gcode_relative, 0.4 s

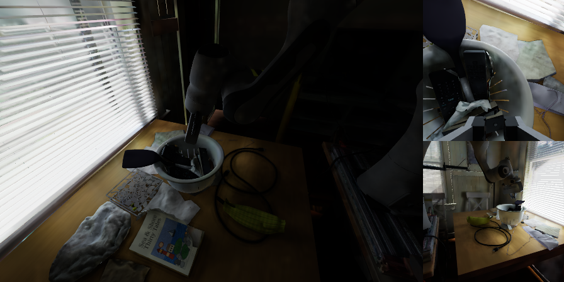R 672 21 255, 30 -15 -94, 17 -97 20, 15. Camera 484 485 607, 19 -75 -63, -97 -26 1

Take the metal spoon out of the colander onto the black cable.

G91 G1 X24.1 Y0.7 Z-10.6 A-0.9 B-0.9 C0.7 S15.7
